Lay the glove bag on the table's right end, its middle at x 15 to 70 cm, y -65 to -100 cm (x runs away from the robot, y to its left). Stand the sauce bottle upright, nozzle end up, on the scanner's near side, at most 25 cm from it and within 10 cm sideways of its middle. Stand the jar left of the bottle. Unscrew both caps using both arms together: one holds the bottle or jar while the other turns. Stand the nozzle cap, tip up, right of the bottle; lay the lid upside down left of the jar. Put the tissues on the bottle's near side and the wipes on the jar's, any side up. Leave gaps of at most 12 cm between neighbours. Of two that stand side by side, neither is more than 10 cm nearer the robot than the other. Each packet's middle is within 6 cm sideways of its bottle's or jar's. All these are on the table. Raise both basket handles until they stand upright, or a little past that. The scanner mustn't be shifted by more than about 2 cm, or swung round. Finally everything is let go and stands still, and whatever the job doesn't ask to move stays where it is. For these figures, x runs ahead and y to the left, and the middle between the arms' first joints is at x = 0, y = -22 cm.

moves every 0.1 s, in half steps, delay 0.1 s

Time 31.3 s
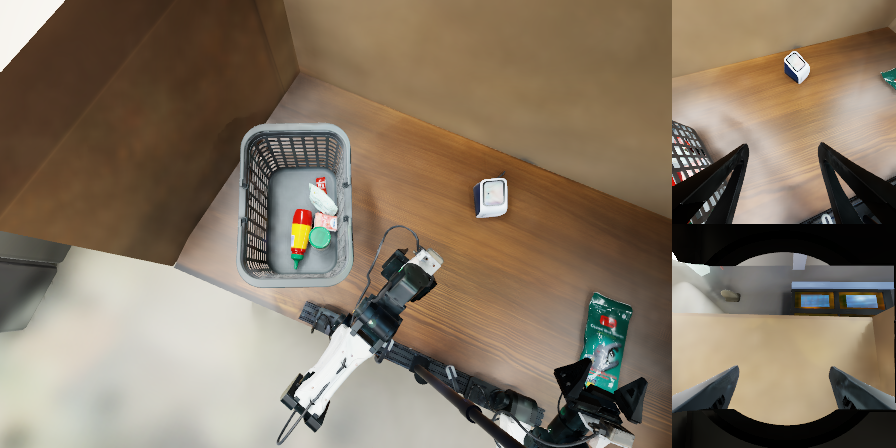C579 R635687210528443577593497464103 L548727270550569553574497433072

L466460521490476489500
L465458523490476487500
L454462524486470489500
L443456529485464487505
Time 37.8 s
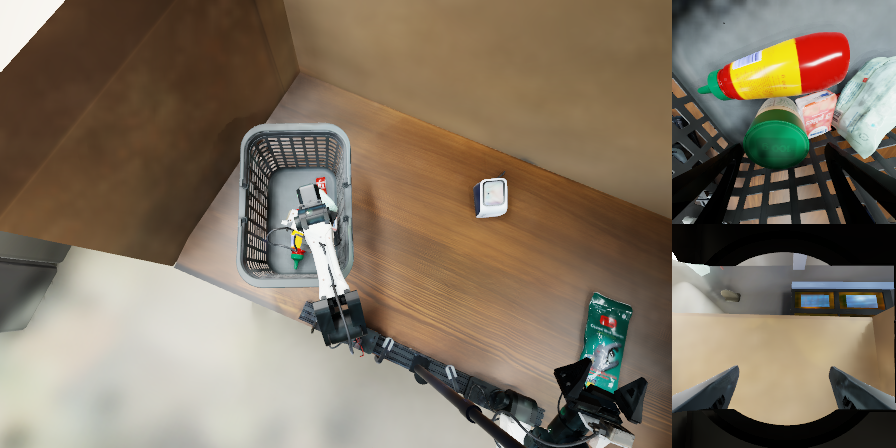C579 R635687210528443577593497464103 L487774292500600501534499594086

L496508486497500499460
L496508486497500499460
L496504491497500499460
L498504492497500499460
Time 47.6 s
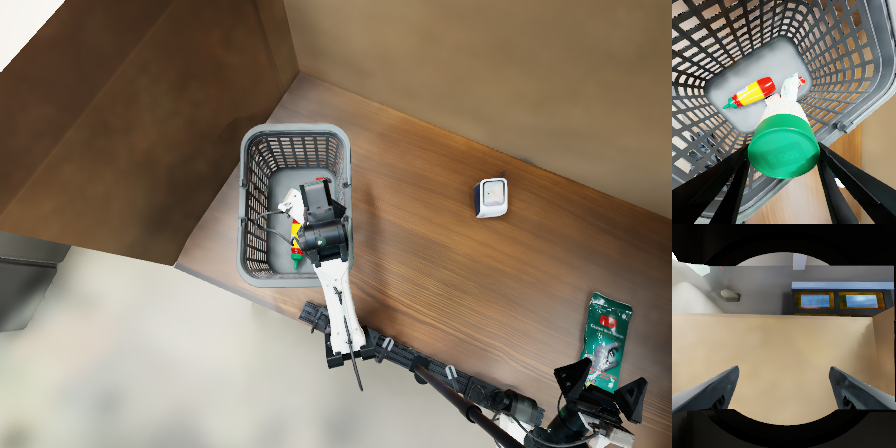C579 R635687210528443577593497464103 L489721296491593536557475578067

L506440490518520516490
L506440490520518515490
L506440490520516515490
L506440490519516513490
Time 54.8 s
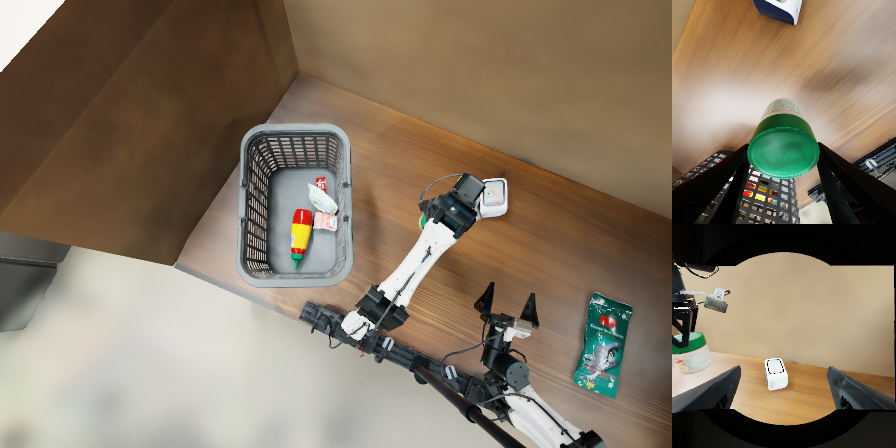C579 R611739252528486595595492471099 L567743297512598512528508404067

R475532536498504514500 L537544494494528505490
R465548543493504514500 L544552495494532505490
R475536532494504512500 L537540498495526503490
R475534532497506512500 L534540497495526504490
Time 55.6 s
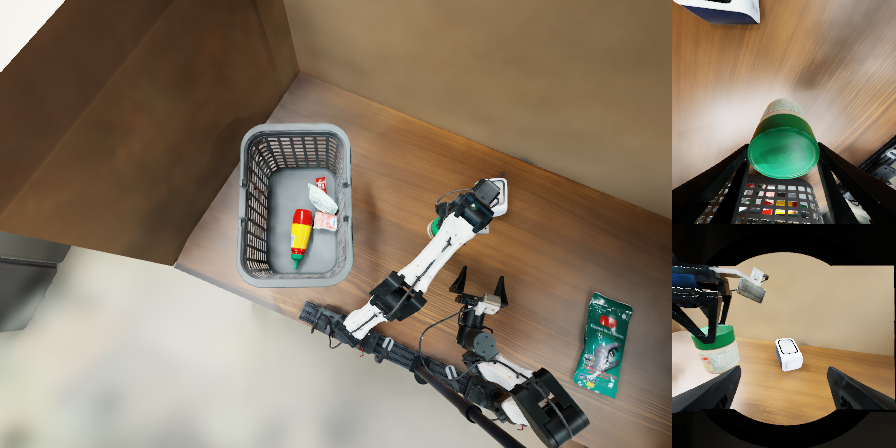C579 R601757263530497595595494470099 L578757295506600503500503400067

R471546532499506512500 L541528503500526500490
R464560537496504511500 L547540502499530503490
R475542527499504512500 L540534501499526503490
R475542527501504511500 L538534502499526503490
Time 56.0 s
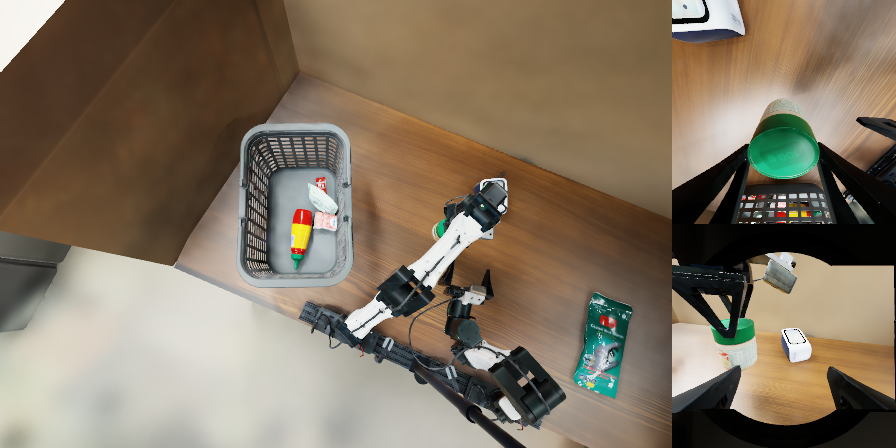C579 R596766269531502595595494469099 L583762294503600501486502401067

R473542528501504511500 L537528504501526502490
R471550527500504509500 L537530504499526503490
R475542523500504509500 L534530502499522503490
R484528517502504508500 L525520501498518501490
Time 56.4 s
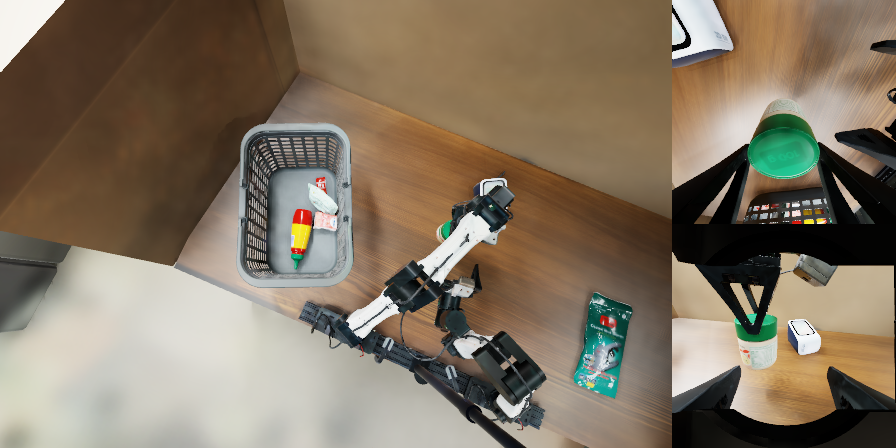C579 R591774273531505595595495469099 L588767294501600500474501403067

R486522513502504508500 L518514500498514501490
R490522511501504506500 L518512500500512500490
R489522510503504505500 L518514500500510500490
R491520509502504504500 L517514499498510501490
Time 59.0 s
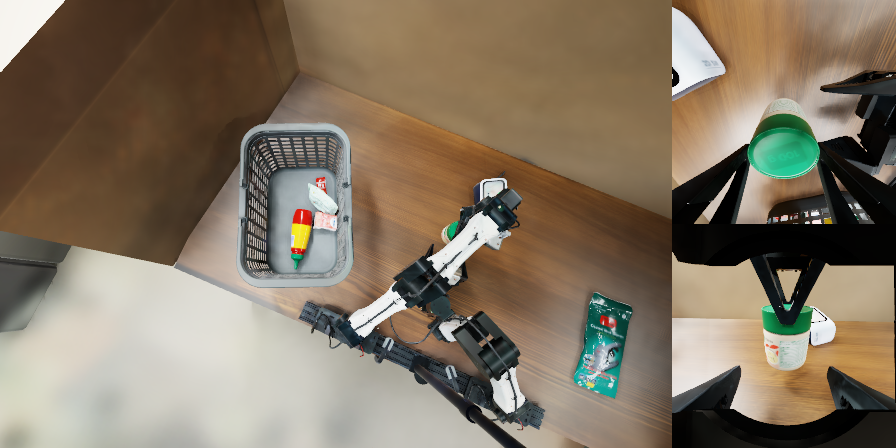C579 R589785284535504593593501465099 L593772294499600500462500408067

R524502566504496494500
R523498562502494495500
R515498541499494494500
R508502521497494495500
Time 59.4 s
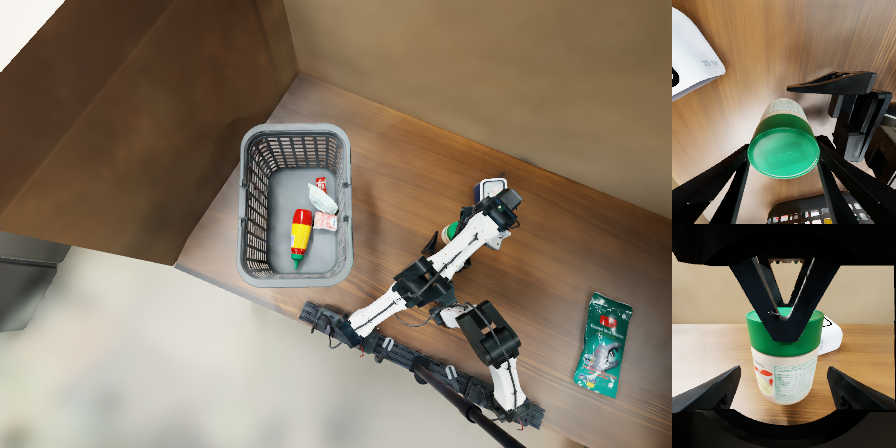C579 R592785293536502593593503464099 L593772294499600500462500408067

R502504508497494495500
R503506507497496495500
R505506506497498495500
R507504506497498495500
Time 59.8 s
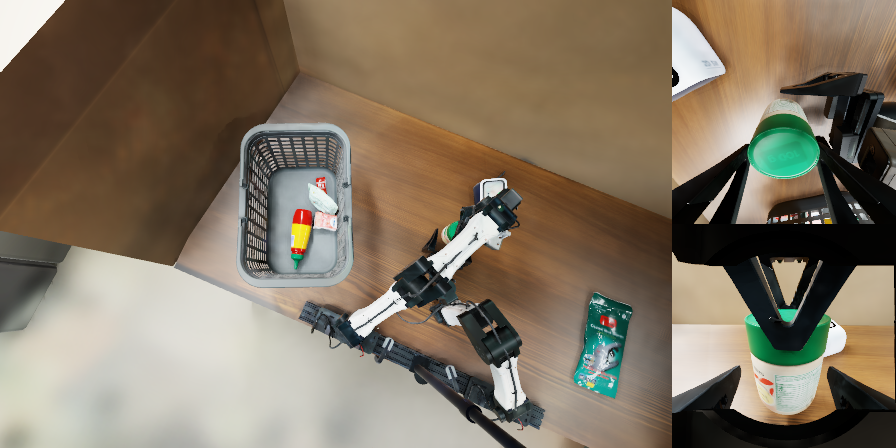C579 R592785293534502594594502466099 L593772294499600500462500408067

R506502504
R506500504
hold
hold
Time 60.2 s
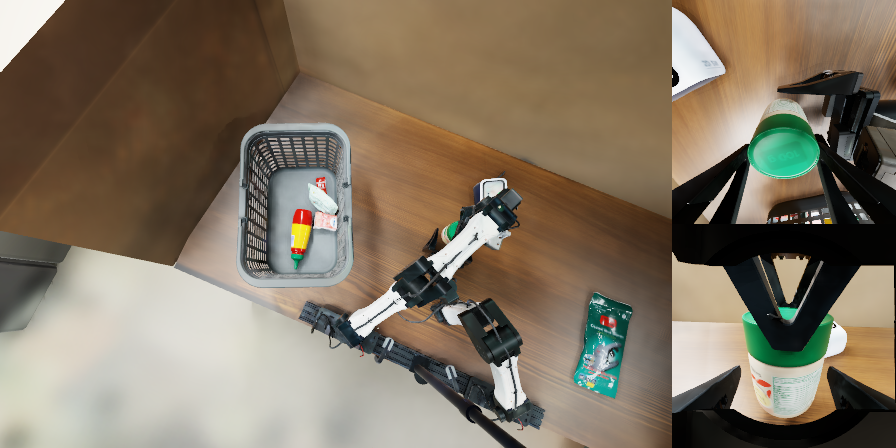C579 R592785294533502594594500467099 L593772294499600500462499408067

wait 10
R503500501
R506500504
R506500504
hold
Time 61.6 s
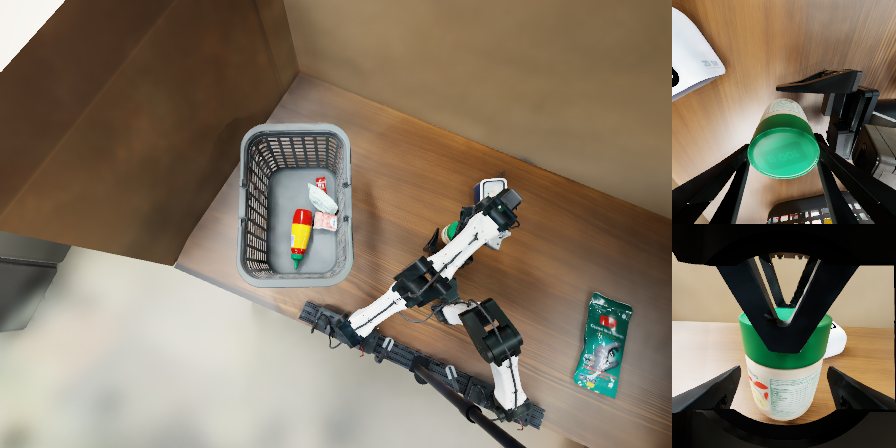C579 R594785294534502594594500466099 L593772294499600500462499408067

R496500502500498500460
R495500503500498500460
R496500502500498500460
R498500501500500500460
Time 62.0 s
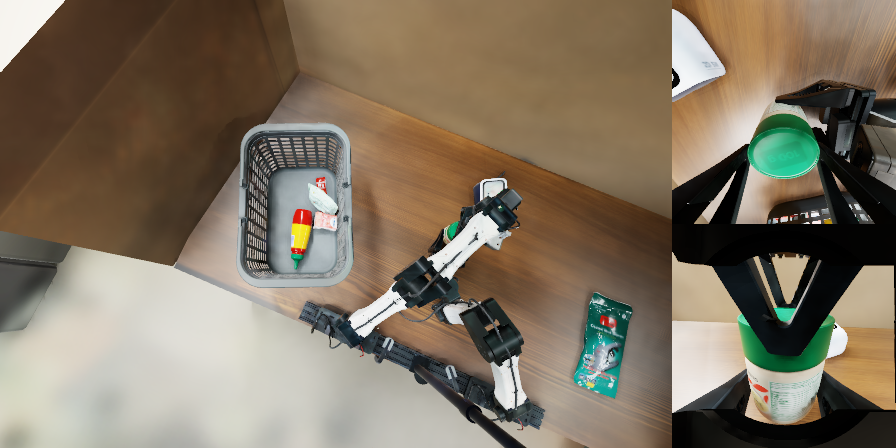C579 R593785295533502594594500467068 L594772294500600499462499408067

R498500501500500500460
R500500500500500500460
L498500501500474500490
R500502500 L498500501500448500490
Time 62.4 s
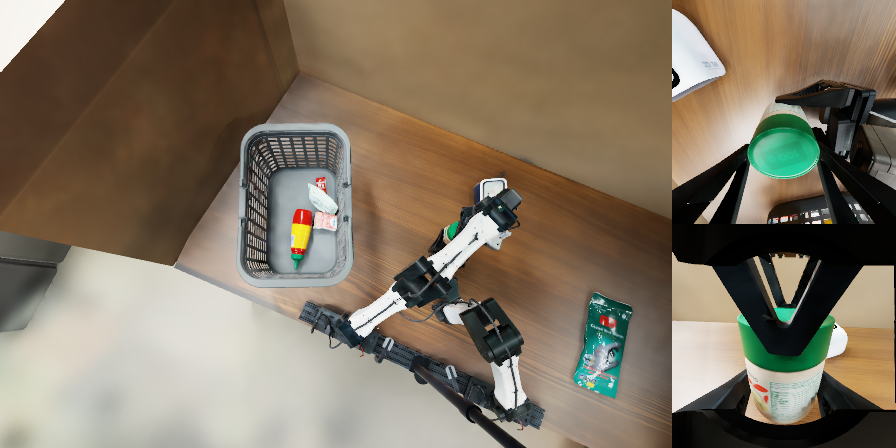C579 R593785295533502594594500467068 L594772294500600499463499407067

R500504500 L498500501500406500490
R500504500 L498500501500372500490
R500506500 L500500500499348498490
R500506500 L500500500499336498490
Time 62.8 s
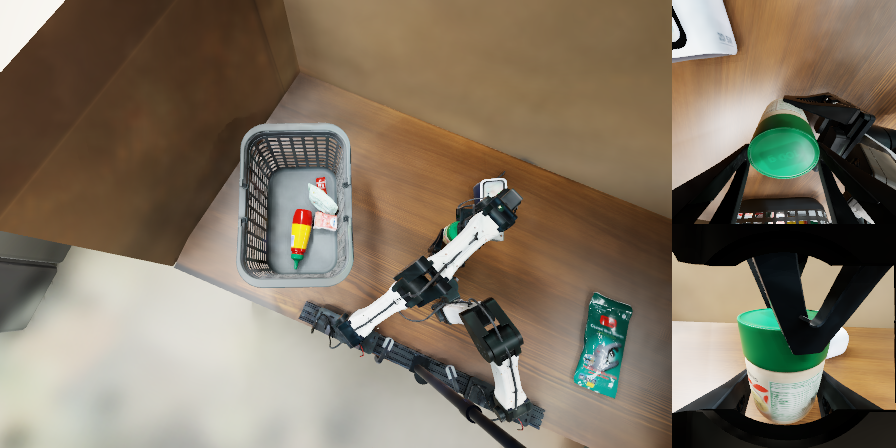C579 R593786295532502595595500468068 L593772295499600500511500401067

R499506498 L500498500499334498490
R499506498 L501498497498332496490
R499508498 L501498497498332496490
R500508500 L501498497498332496490
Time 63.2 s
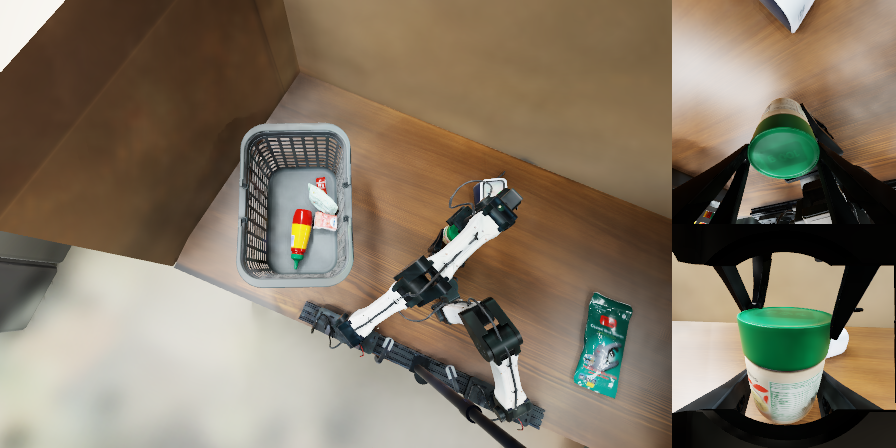C579 R593787295533502594595500467068 L592772295499600501578501437067

L499498498498332496490
R498492501 L499498498498332496490
R496488502 L499498498498346496490
R496490502 L498498496499358498490
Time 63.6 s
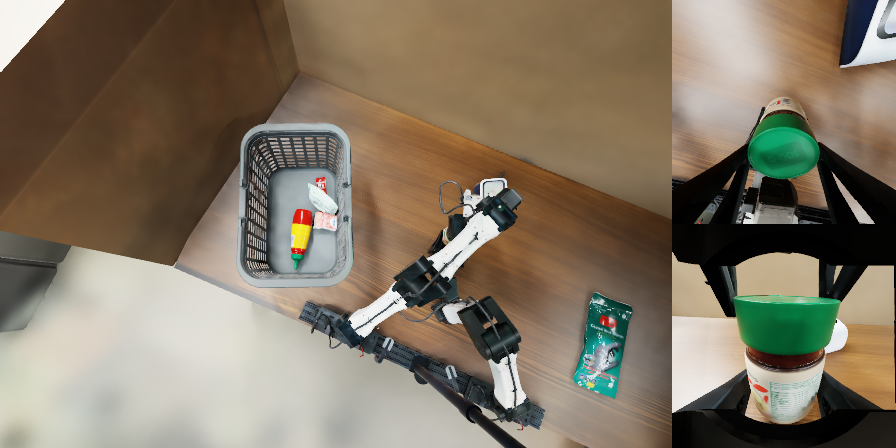C579 R594789294533503594594499467068 L592772294499600501599501511067

R496490502 L496488495497402499490
R496490502 L496478497497440499490
R496492502 L497468499498468496490
R496492502 L496474497498482496490
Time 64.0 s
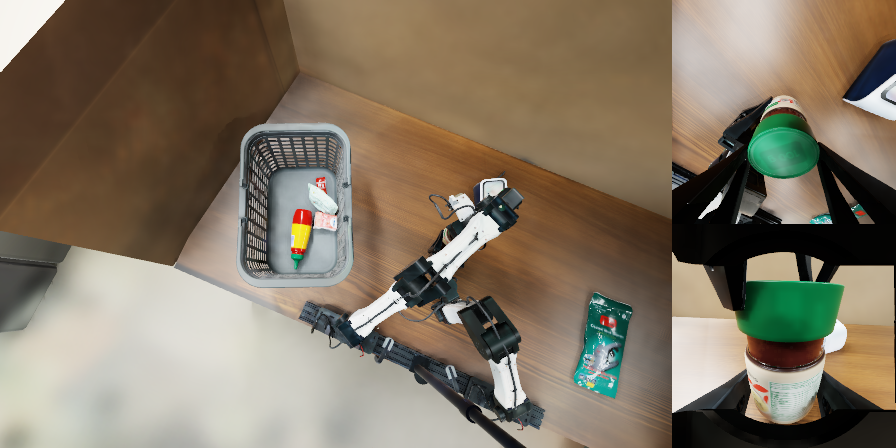C579 R594788294534503594594499466068 L592769293500600501588500547067

R498492501 L495482498499488498490
R500494500 L493482499501492497490
R500496500 L493478499503494496490
L492474497505496496490
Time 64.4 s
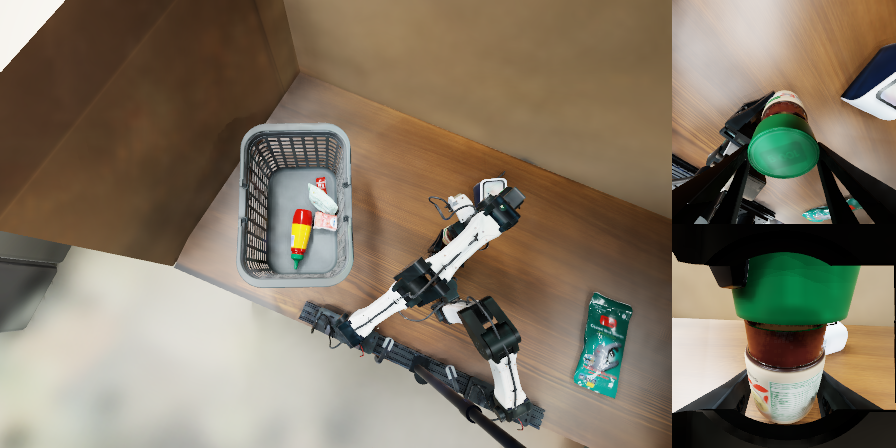C579 R593788295533503594594499467068 L592768293500600499587500550067

L490470498506496495490
L488468497505496496490
L488470497505496496490
L490476498503496496490
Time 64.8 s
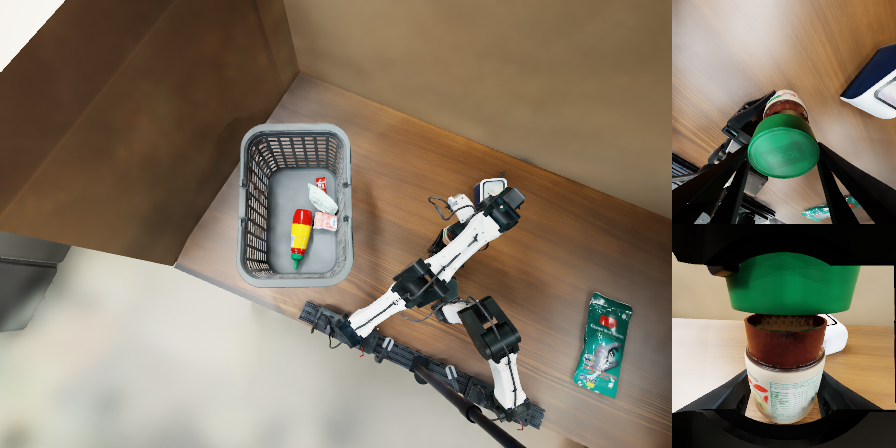C579 R593788295533503594594499467068 L592766292501600500587499550067

L488480497
L490480498
L489482496
L492484497
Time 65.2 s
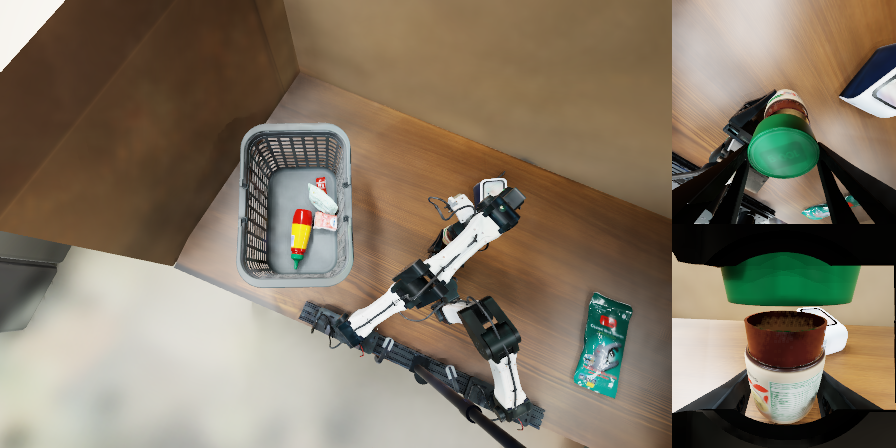C579 R593788295533503594594499467068 L591765292501600500587499550067

L496490500
hold
hold
L498504501
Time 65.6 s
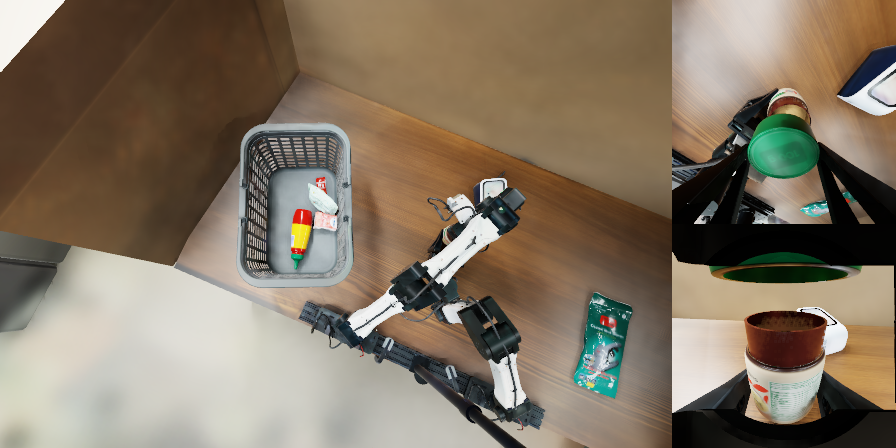C579 R593788295533503594594499467068 L591763291502600501586498551067

hold
hold
hold
hold
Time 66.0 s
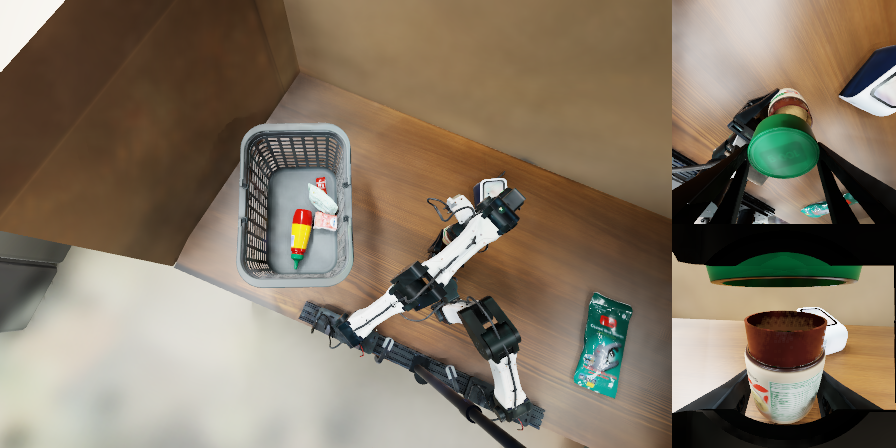C579 R593788295533503594594499467068 L591764291502600501586498551067

R500500500496500502490
R500504500495500503490
R500506500491502504490
R500502500488502508490
R500498500490502511490
R502496499491500513490
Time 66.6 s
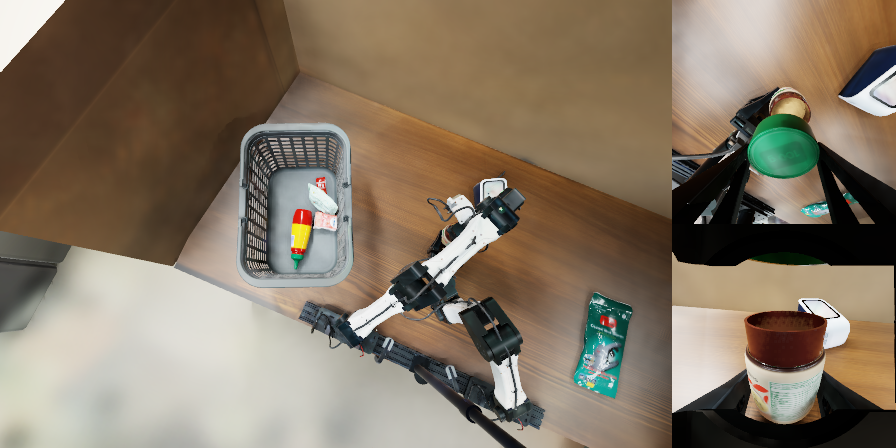C579 R593791295533511594594495467068 L591764291502600501586498551067

R503500496491500513490
R503502496493500512490
R502500495494502510490
R505500496495502509490
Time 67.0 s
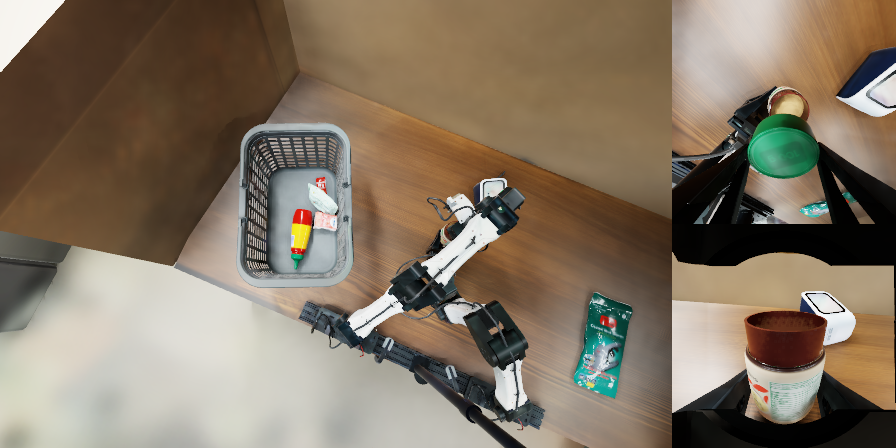C579 R592792295532518593595496468068 L591763292503600502586497551067

R505502496499502507490
R505504496501502506490
R506508495
R506512495
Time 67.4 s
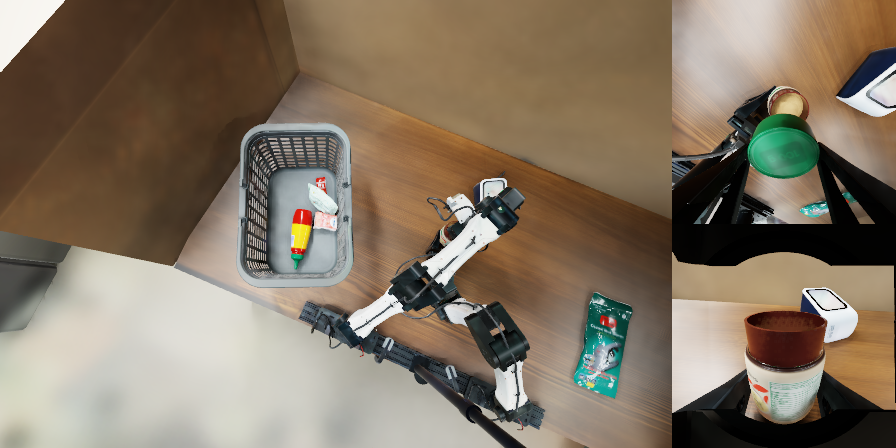C579 R592792295531519593595498468068 L591763292503600502586497551067

R506516495
R506520495
R506526495
R508530494
R508534494
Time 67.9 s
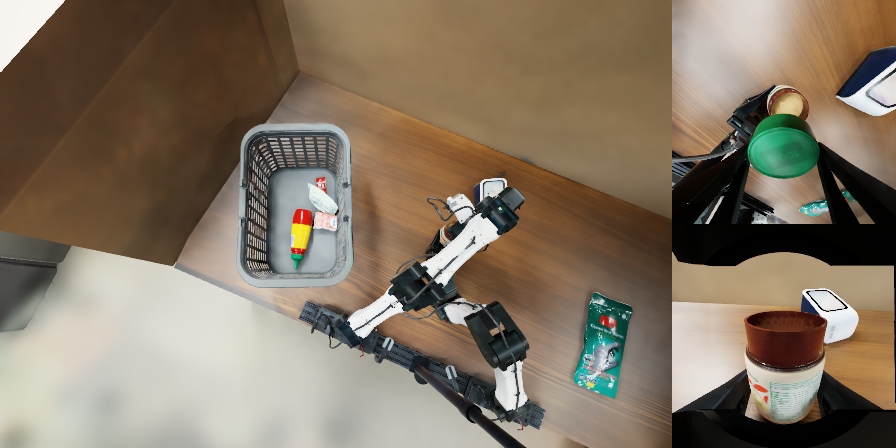C579 R592792295531517593595500468068 L591763292503600501586497551067

R508540494494504501490
R508544494494504501490
R506542495496504500490
R507542497
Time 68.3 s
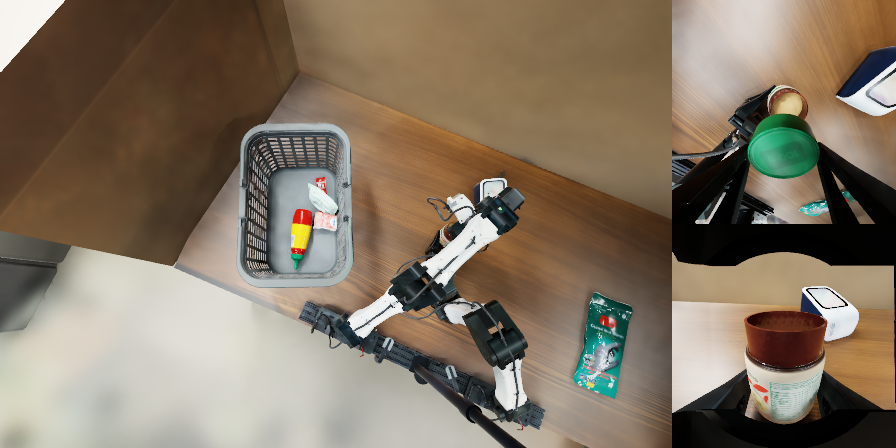C579 R592794295531518593595499468068 L591763292503600501586497551067

R505538497
R505538497
R507542497494504501490
R508546494493504499490
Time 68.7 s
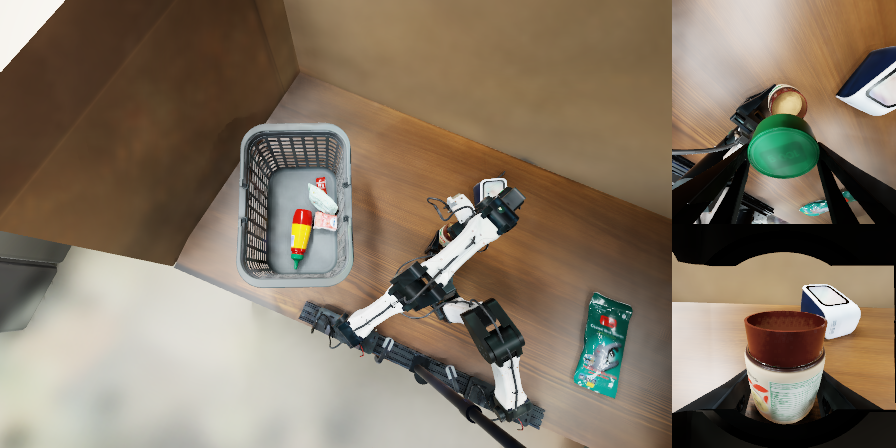C579 R592795295531517594595501468068 L591763292503600501586497551067

R507550492493502499490
R509550491493502499490
R500500500500500500490
hold
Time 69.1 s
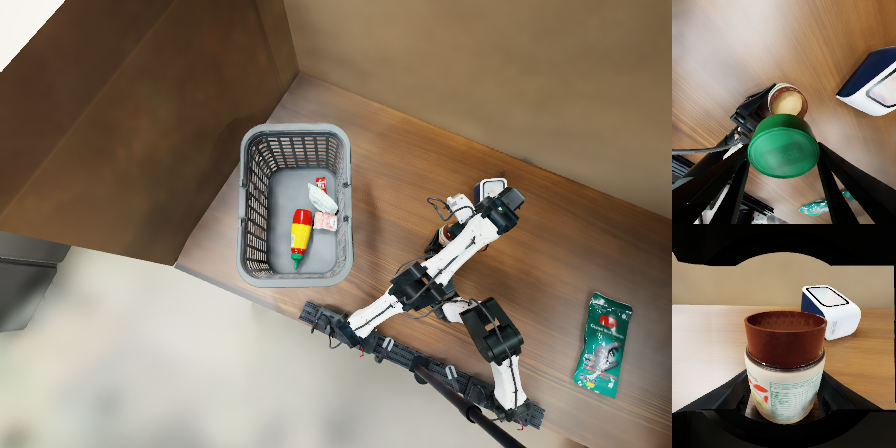C579 R592794296531515594595501468068 L591763292503600501586497551067

hold
hold
R500502500500500500523 L500500504507506497490
R500502500500500500523 L502498508513512494490
R493488477500500500519 L499486512521522488490
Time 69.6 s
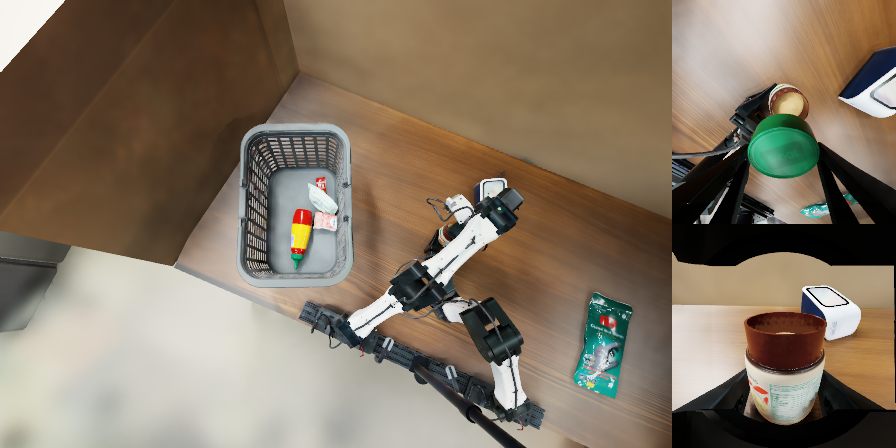C579 R592795296531516594595501469089 L590766292502600502587497550067

R488472455 L501470515529530482490
R486458438499498507500 L495464513532534483490
R481450432499494516500 L493460512533536482490
R492464446493490528500 L493462512533538482490
